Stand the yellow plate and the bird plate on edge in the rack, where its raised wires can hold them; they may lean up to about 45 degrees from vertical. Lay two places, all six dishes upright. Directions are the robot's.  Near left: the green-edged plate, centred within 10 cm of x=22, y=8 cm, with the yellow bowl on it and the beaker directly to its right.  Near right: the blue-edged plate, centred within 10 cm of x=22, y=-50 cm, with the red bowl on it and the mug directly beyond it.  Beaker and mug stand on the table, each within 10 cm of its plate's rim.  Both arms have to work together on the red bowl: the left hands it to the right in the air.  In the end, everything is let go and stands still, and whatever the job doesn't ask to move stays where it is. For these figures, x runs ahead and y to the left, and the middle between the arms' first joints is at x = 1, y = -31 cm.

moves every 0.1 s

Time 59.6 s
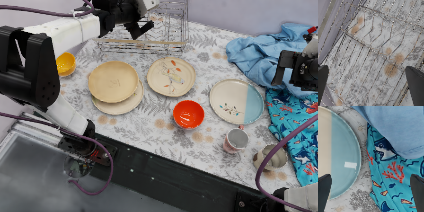C560 R605636352513582556598500478091 L483617415562539568542556429092

L500509492502504508495
L499519485503507517495
L503535464506516528481
L508542446508524536484
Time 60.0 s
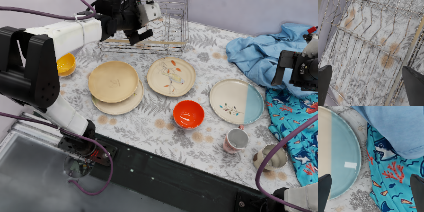C560 R605636352513582556598500478091 L483625410561549563527562426079

L510545431510532540473
L508543427512537542483
L504545428514540541472
L500548429513542540483
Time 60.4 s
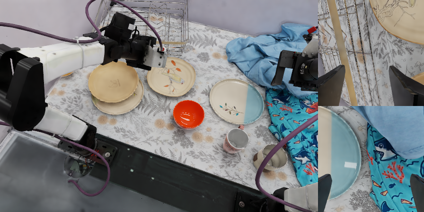C560 R605636352513582556598500478091 L487640387558567546476568431047

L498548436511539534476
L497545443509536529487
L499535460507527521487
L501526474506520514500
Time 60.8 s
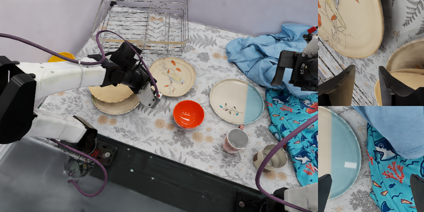C560 R605636352513582556598500478091 L487654369551580531437560450028

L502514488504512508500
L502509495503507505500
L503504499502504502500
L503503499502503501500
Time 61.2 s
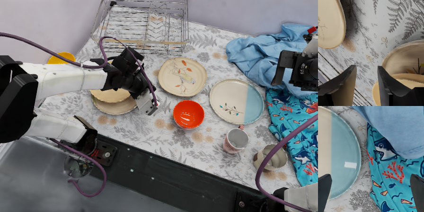C560 R605636352513582556598500478091 L487657367549582529431557455026

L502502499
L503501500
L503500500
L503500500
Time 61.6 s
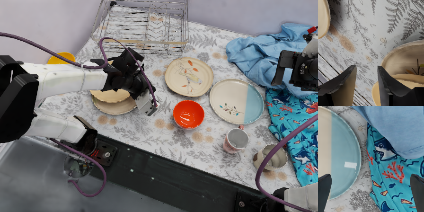C560 R605636352513582556598500478091 L487658367549582530430557456026

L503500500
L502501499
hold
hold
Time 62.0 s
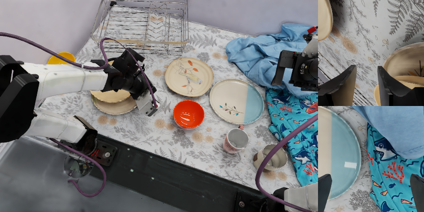C560 R605636352513582556598500478091 L487657367549582530430558458026

hold
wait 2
L498495499493491497500
L496491498488482493500
L495490497477464485500
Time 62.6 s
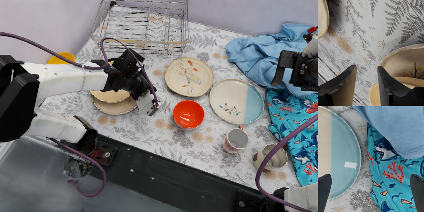C560 R605636352513582556598500478091 L486658366549582529434556450026

L496487497469450478500
L501488499464440473500
L505492498461436469500
L508497496458434468500
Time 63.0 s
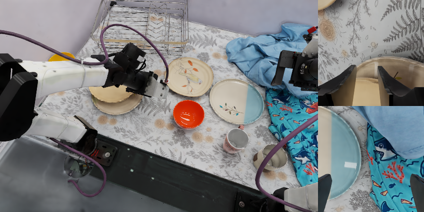C560 R605636352513582556598500478091 L485658365550581530481545413026

L510500495457433467500
L517495497458433466500
L523490500459433465500
L528486503459433465500
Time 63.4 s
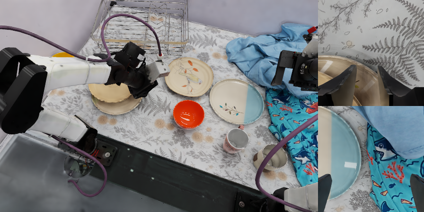C560 R605636352513582556598500478091 L486662361550581530545506411026

L531483506459434464500
L533479510458434464500
L534476514459434463500
L534474519460436464500
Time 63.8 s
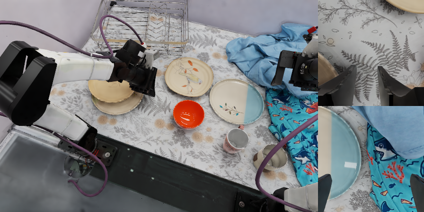C560 R605636352513582556598500478091 L492662360552580531583462459026

L534473524461439464500
L532476527466446468500
L529478530471453471500
L526483527479465478500
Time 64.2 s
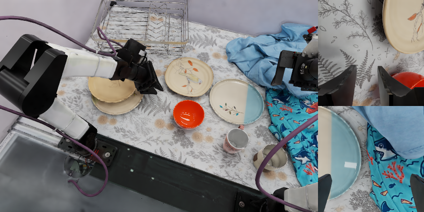C560 R605636352513582556598500478091 L498661363553578532580441513026

L522486525485474483500
L518487521492483488500
L514487518496490491500
L511486515500494493500
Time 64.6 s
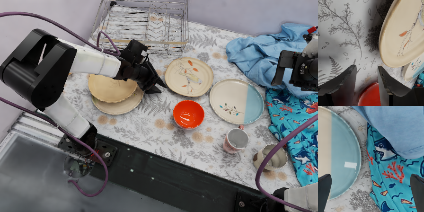C560 R605636352513582556598500478091 L501663365553578532569438537026

L510485515501496494500
L509485513502497494500
L508485512502498495500
L508485512502498495500
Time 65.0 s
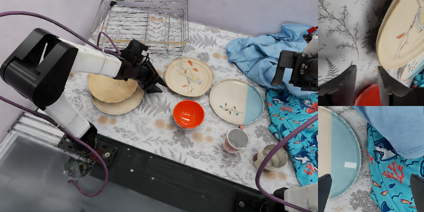C560 R605636352513582556598500478091 L502663366554578533567437539026

L507485511502499495500
L507487510502499496500
L504491507501499497500
L501496503
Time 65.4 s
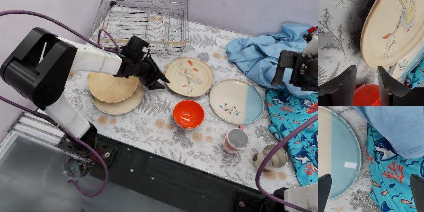C560 R605636352513582556598500478091 L504659369557575534565434538026

hold
hold
hold
hold
L507502503503500497500
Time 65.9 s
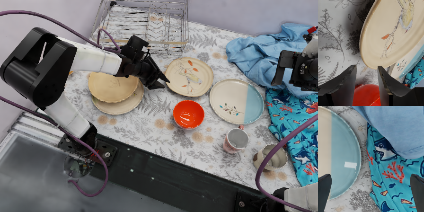C560 R605636352513582556598500478091 L504659369557575534564434539026

L515504506505499493500
L521516506503500494500
L523530502500500496500
L521535496497501500500
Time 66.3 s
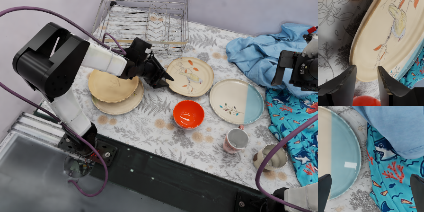C560 R605636352513582556598500478091 L510662373562569537558428538026

L518532495497501501500
L508529493497501505500
L504514498500500503500
L501505499501500503475
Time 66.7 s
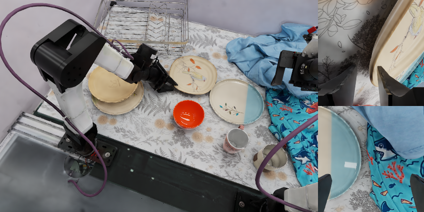C560 R605636352513582556598500478091 L513668372562571534559430540021

L501506498501500503475
L500507497501500503484
L495514493499500506495
L498505490497499507495
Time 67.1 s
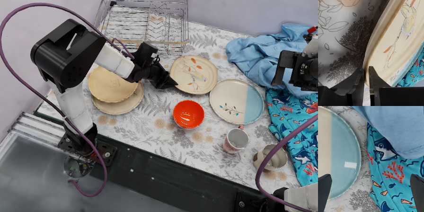C560 R605636352513582556598500478091 L515666373563569536557428538005

L500497488494499508495
L513463491499499506495
L525430494504500504495
L534395502521509505495
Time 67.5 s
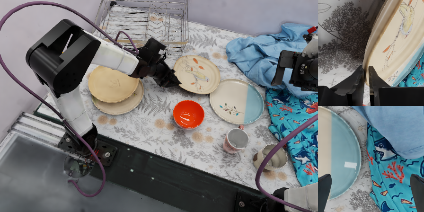C560 R605636352513582556598500478091 L517662372557574536562432540005

L541367513536517505496
L541353535552524509496
L537348551563527513496
L523366563566527523496
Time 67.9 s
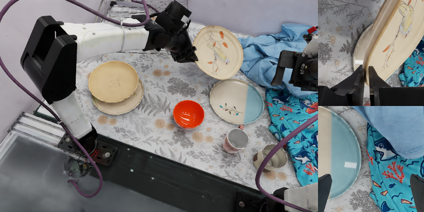C560 R605636352513582556598500478091 L531626378556566550578437495005

L512390569566525534496
L497415573563522545496
L485427573560520552496
L470421571558518557496
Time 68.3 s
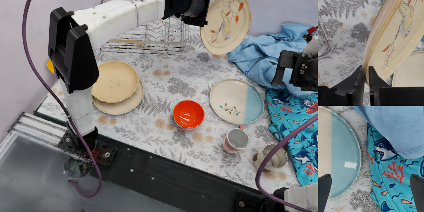C560 R605636352513582556598500478091 L533608398546557568586490450005

L461406571557517558496
L451391569556515559496
L440383569555512560496
L429385564550508562496
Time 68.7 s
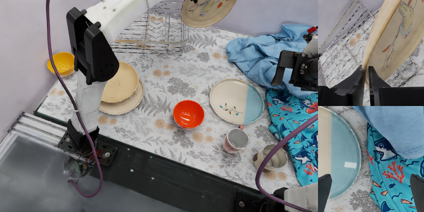C560 R605636352513582556598500478091 L526592414534549581563552442005

L423390557545504564496
L427405550540499555496
L432418544538496544496
L447451529528496529496
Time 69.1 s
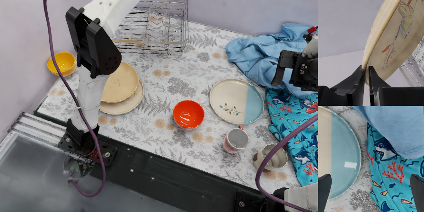C560 R605636352513582556598500478091 L505578433513538592507592461005

L459470514521498516496
L471461499519499504496
L477446493521499495496
L484427494524499488496
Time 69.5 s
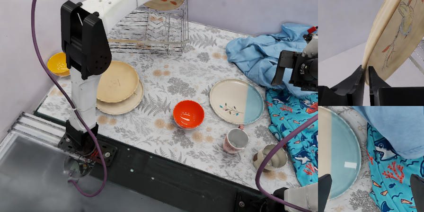C560 R605636352513582556598500478091 L498593436506543590486590458005

L486420495524498486496
L488420496523498486496
L488425496521498487496
L487429496520498487496
